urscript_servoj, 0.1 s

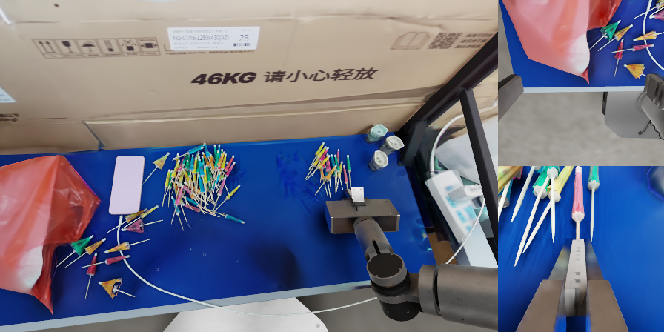R joints 139 -84 -30 56 7 -58 -70, 501 -283 20, 69 -18 -70, -6 -98 19, 0. L joints -127 -59 131 -114 -52 116 -56, 386 447 280, 2 0 -100, 3 -100 0, 78. Camera 281 56 772, 38 -10 -92, -8 -99 8
servoj([2.4335, -1.4729, -0.5229, 0.9842, 0.1272, -1.0172, -1.2162]) # right
rq_move(254) # right
servoj([-2.2239, -1.0230, 2.2945, -1.9944, -0.9004, 2.0254, -0.9692]) # left
rq_move(1) # left

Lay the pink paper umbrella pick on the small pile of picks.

servoj([2.4332, -1.4731, -0.5231, 0.9842, 0.1263, -1.0172, -1.2154]) # right
rq_move(211) # right
